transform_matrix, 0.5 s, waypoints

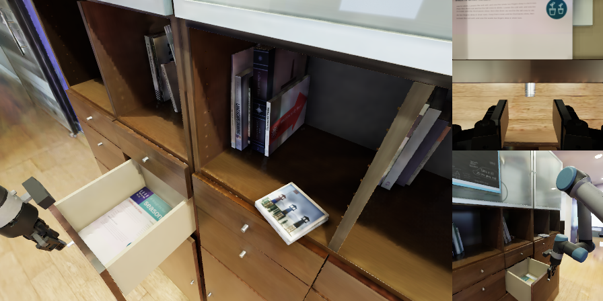R 438 37 -146, 23 -1 -97, 0 -100 1, 36. Camera 458 -510 430, 59 49 -64, 64 -77 0
matrix: 0.974 0.003 0.229 0.438 0.004 -1.000 -0.005 0.037 0.229 0.006 -0.974 -0.146; gripper: 0.036

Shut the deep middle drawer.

matrix: 0.948 0.001 0.319 0.481 0.002 -1.000 -0.002 0.036 0.319 0.002 -0.948 -0.153
